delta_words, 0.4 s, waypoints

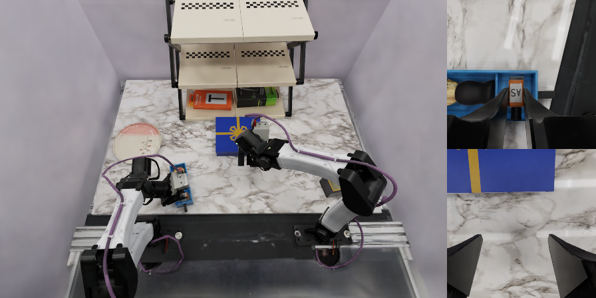R 118 850 454, -1 79 62, 100 0 1, 79. L -151 870 317, 77 61 21, 27 0 -96, 17. Camera 929, 0 86 51, 100 0 0

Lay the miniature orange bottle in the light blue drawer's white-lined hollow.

R right 0 tipaway 0 open 1 L right 2 up 2 away 1 tipaway 1 tipright 1 close 15
